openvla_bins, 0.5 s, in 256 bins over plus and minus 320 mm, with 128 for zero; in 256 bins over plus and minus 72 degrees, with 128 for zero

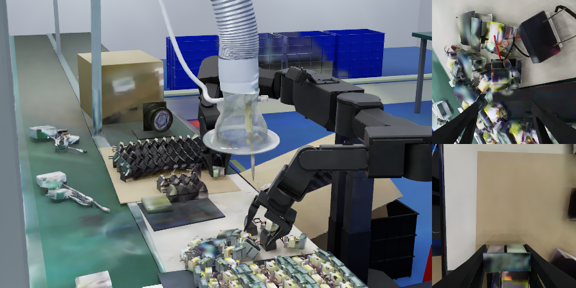R 8 93 2120, 13 99 -8, -95 10 -30, 44. L 103 218 1554, -48 80 36, 85 52 -3, 63. Camera 728, 0 -96 -29

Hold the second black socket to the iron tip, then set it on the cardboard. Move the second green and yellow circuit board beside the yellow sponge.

128 128 128 128 128 128 151 128 128 128 128 128 128 166
